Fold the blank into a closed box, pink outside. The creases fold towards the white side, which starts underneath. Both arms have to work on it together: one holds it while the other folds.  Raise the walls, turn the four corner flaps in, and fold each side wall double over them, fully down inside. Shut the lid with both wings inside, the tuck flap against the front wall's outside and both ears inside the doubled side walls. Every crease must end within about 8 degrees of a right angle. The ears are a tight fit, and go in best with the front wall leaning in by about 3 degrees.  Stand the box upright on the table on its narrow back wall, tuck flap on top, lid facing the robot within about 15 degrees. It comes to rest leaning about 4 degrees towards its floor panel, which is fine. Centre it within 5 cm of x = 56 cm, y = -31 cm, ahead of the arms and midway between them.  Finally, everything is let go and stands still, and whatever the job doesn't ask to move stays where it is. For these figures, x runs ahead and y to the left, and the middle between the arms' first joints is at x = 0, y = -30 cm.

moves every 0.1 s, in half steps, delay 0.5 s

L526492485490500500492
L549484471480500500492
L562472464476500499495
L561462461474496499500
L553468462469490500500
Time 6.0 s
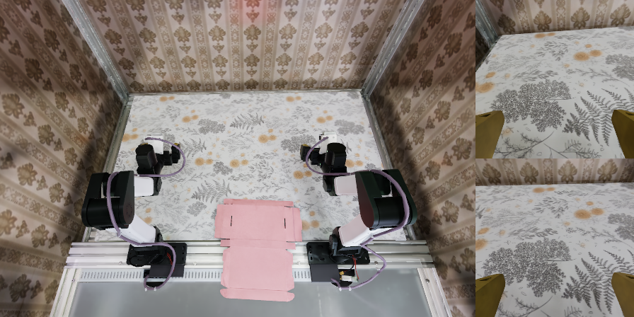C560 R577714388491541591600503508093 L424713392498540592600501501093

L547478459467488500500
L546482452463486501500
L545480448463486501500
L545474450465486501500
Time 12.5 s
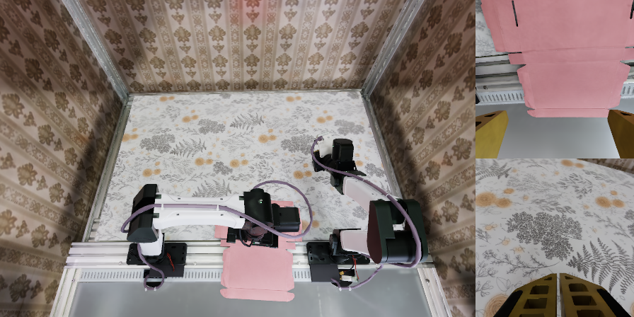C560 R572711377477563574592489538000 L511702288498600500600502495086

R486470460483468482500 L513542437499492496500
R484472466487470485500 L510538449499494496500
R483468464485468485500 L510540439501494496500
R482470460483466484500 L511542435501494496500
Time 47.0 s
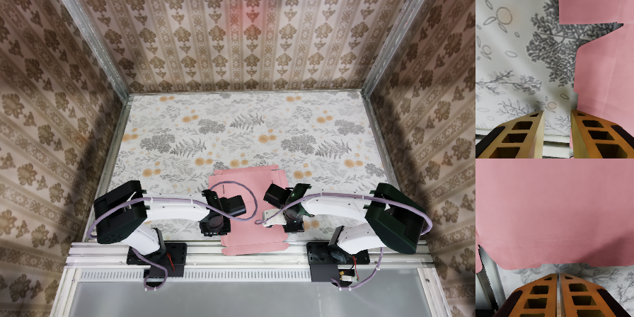C560 R541736313500600494495506600000 L479738309499600500599501513018

R492504498501502506500 L503506496
R492504498501502506500 L503506496
R492504498501500506500 L503506496
R490504498501502506500 L503506496
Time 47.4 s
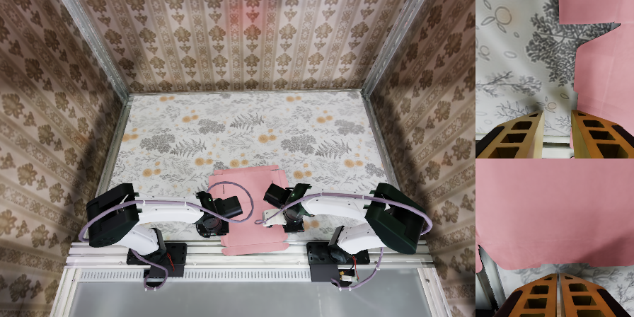C560 R541736313500600494495506600000 L479738309505600502599494513019

R492504498501502506500 L503506496
R492504498501500506500 L505506497
R492504498501502506500 L507506497
R492504498501502506500 L509506498498500498508
R492504498501502506500 L511506498498500498508
R490504498501500506500 L513506498498500500509
R492504498501502506500 L511506498498500502505
R492504498501502506500 L513506498500500502507
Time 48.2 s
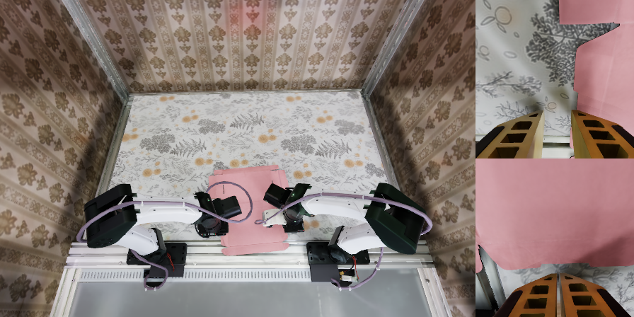C560 R541736313500600494495506600000 L479738309506600502599494513019

R492504498501502506500 L513506498500500502505
R492504498501500506500 L515506499
R490504498501502506500 L516506499
R490504498501502506500 L516506499
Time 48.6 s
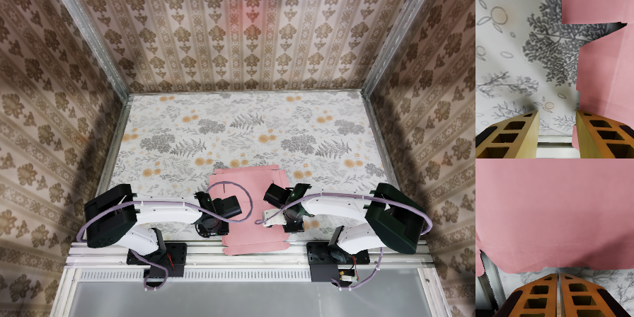C560 R541736313500600494495506600000 L480738309506600501599493513030

R492504498501502506500 L516506499
R492504498501502506500 L516506499
R492504498501502506500 L516506499
R492504498501502506500 L516506499
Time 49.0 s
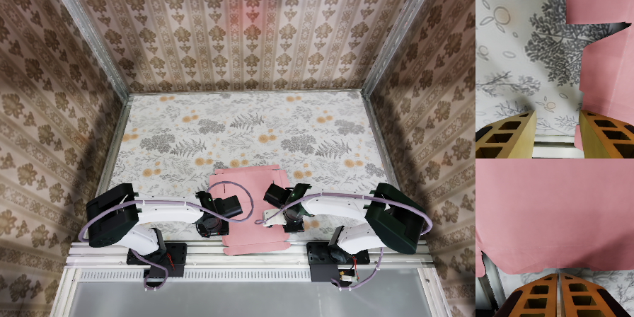C560 R541736313500600494495506600000 L480738309505600501599495513033

R492504498501502506500 L516506499
R492504498501502506500 L516506499
R490504498501502506500 L516506499
R492504498501502506500 L516506499
R492504498501502506500 L516506499
R490504498501502506500 L516506499
R492504498501500506500 L516506499
R492504498501502506500 L516506499
R494500499501502506500 L511504498501500496500
R496496497501502506500 L505504495
R498494498501502506500 L503504495
R496494497 L503504495
R496494499 L503504495
R496494499 L503504495
R496494499 L503504495
R496494499 L503504495
R494496499 L503504495
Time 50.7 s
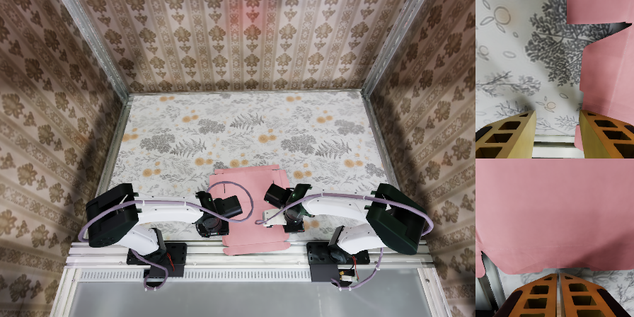C560 R541736313499600494495506600000 L480738309505600501599495513034

R494496499 L503504495
R496496499 L503504495
R494496499 L503504495
R493496496 L503504495
